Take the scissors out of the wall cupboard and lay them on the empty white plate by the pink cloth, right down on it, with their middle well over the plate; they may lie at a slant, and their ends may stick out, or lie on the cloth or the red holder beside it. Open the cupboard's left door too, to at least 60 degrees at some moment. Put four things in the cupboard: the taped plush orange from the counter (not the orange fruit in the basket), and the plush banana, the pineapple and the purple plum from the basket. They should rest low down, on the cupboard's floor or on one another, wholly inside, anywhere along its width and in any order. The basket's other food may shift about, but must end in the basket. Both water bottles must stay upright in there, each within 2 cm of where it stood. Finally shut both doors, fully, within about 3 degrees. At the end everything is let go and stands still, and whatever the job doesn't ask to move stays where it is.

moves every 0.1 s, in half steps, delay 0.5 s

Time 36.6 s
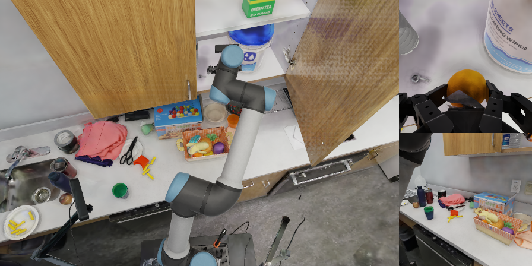C562 R526716444497586551600500505050

R496492498503500500515
R496490498503500500510
R496488498
R497490497
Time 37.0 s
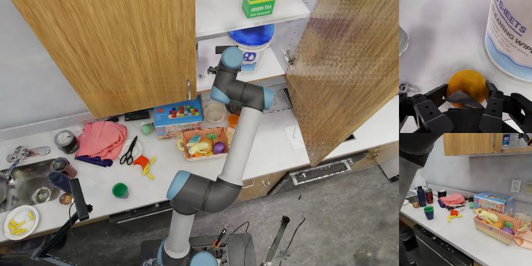C562 R527721448497586552600500505050

R497492497
R499496498
hold
hold
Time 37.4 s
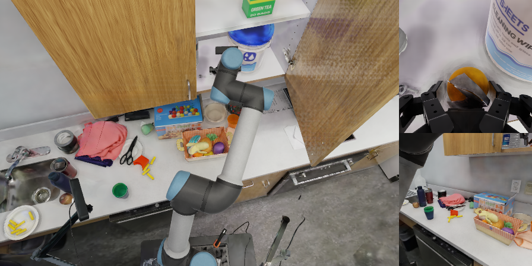C562 R527722449497585552600500505065

hold
hold
hold
hold
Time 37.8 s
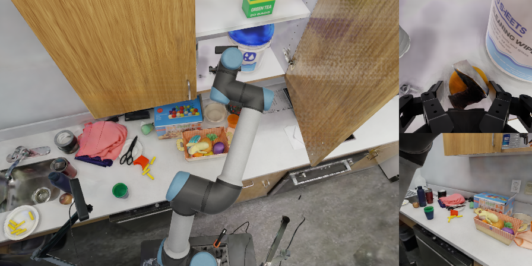C562 R526721448497585553600500505065

hold
R502474486500500500511
R501446473500498500511
R490426444507478505519
R482416420512458508519
R467434405521436514509
R458456397527422517508
R451476395529412520500
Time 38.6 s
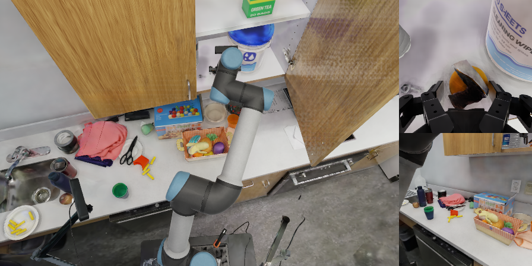C562 R526720448497585553600500505066

R447490393532408520500
R446496395533406522500
R446498395533404522500
R427500400533404522500
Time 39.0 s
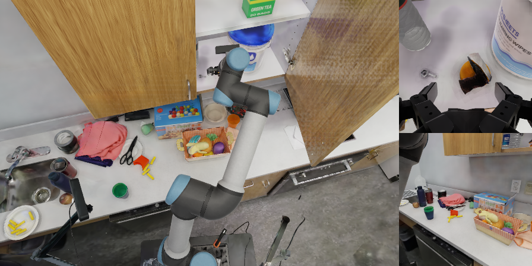C562 R524712440486582555598503520084

R406500406533404522500
R378498431529418520500
R357496453525432518500
R365496483518454513500
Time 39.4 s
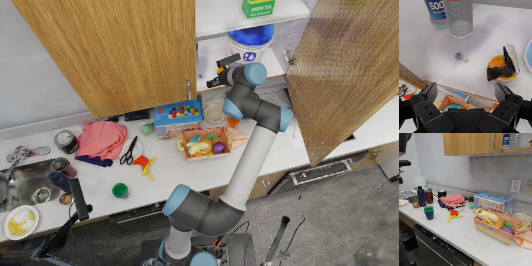C562 R517710427458574553582506556084

R379498503512472508500
R415500509507484505500
R446502510503492503500
R471504508
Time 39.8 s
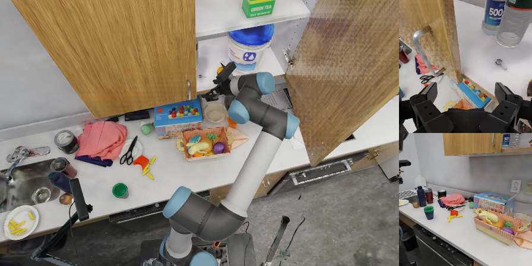C562 R506710416433563540554503584084

R487504506
R494504505
R498504504
R500504503
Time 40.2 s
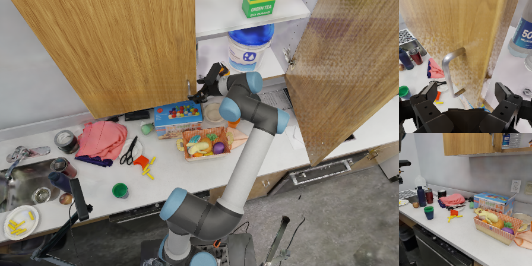C562 R491710415425558533540500592084

R501504502
hold
hold
hold
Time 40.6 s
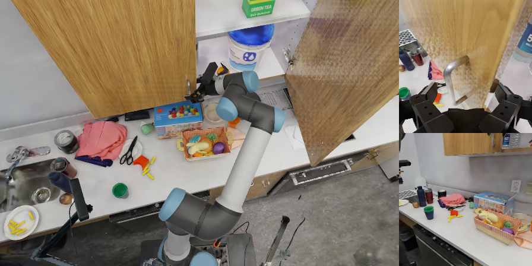C562 R489710415425557532539500592084

hold
hold
hold
R504498479
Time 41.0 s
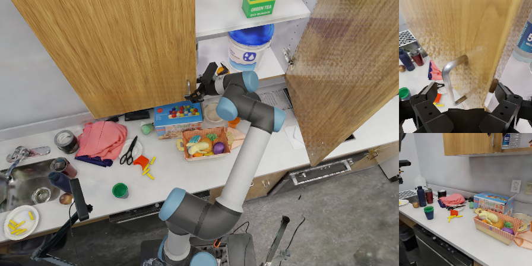C562 R489710416424557532539500592084

R506498459500498500500
R512498432500496500500
R517496409500494500500
R520496384502492499500
R522496364502490499500
R520496337502488499500
R517496317500486500500
R507496302500484500500
R499496292500484500500
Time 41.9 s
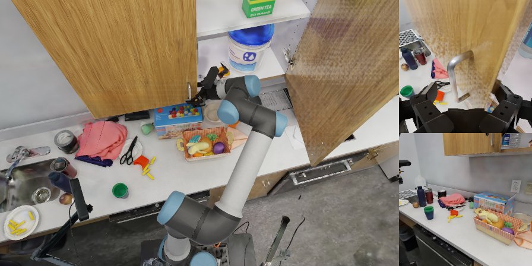C562 R490711409424557531538501593084

R486496288500484500500
R476496286500482500500
R460496285500482500500
R447496288502482499500
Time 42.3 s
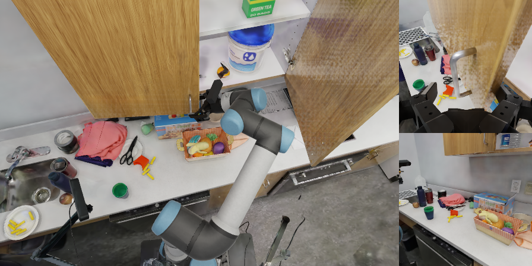C562 R493711391422557527533500594084

R433498292502482499500
R421498297502482499500
R406498304500482500500
R395500310500482500500
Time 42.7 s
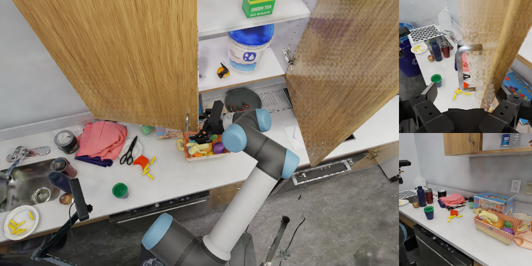C562 R492710367421557522527500596084

R383500317500482500500
R374500324500480500500
R361500334500480500500
R355500342500480500500
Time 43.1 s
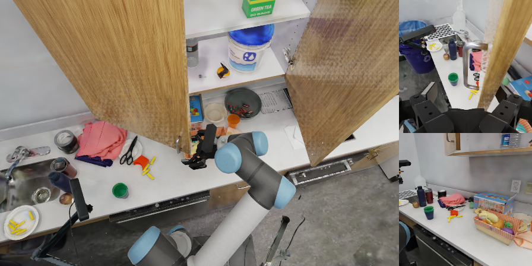C562 R485710342419557516519500598084

R349500357500482500500
R348500369499482498500
R351500386499484498500
R357500399500484500500
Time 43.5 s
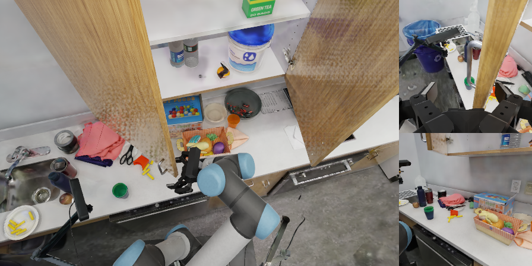C562 R472710320418557510512500599084

R367500415500486500500
R376500426500486500500
R389500438500488500500
R399498448500490500500
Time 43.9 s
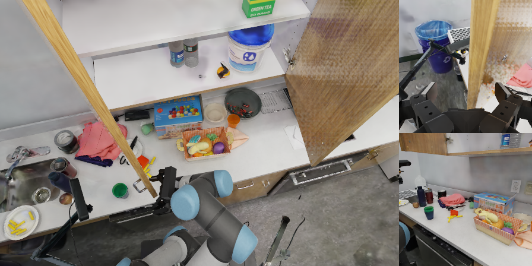C562 R454710303418557503504500600084

R412498458501492502500
R423496465501492502500
R432496470501494502500
R439496472500494500500
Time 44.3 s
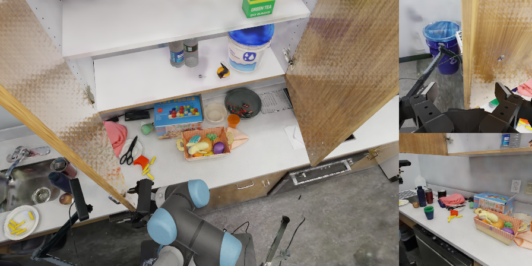C562 R438710292418557498498500600084

R454498478
R469498484
R483498488
R491498492
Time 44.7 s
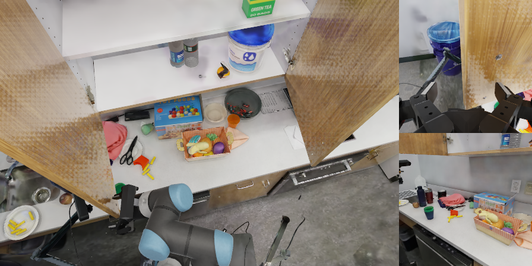C562 R427710288418557495494500600084

R495498494
R498498494
R499498496
hold
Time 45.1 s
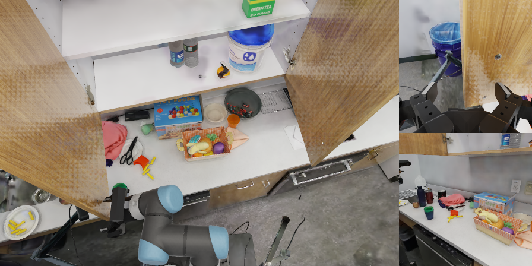C562 R421710285418557494492501600084

hold
hold
hold
R528514513
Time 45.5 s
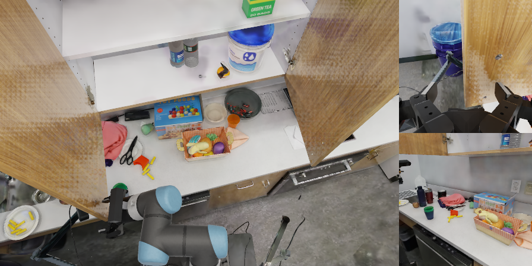C562 R421710285418558493492501600084

R557528526
R592554554502498499500
R621576577
R628594605500496497500
R628608623500494497500
R620618639500492497500
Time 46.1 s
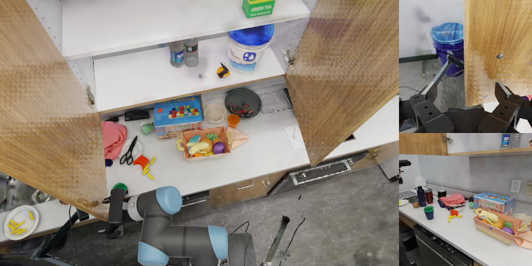C562 R421710285418557493492501600084

R615624649501492494500
R610630655501492494500
R608632657501492494500
R607634658501492494495
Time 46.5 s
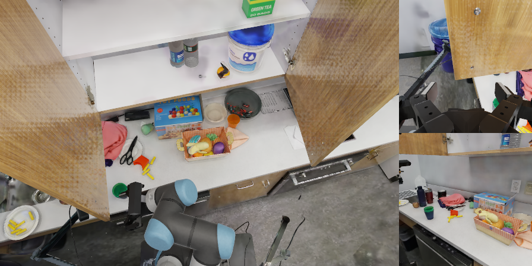C562 R434719293419559493491500600084

R605636659501492494495
R607636661499492493494
R607636661499492493490
R605636659499492493500
